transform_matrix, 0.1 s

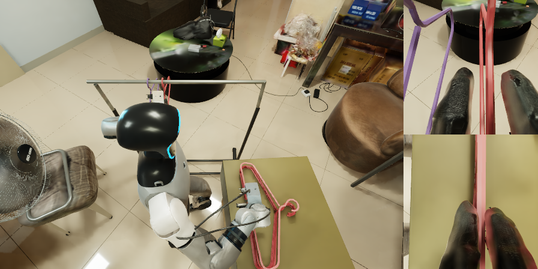R 289 -71 805, 9 48 -87, 100 -6 7, 6. L -21 444 905, 9 95 -31, 100 -10 1, 21. Camera 73 -269 1584, 8 58 -81, 99 -14 0
right matrix: 0.022 0.996 0.092 0.289 0.875 -0.064 0.481 -0.071 0.485 0.070 -0.872 0.805; gripper: 0.006
left matrix: 0.024 0.995 0.094 -0.021 0.311 -0.097 0.945 0.444 0.950 0.007 -0.312 0.905; gripper: 0.021

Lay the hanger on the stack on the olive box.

right matrix: 0.024 0.996 0.088 0.289 0.876 -0.064 0.478 -0.070 0.481 0.065 -0.874 0.796; gripper: 0.000
left matrix: 0.038 0.994 0.102 -0.018 0.322 -0.109 0.940 0.450 0.946 -0.003 -0.324 0.889; gripper: 0.022
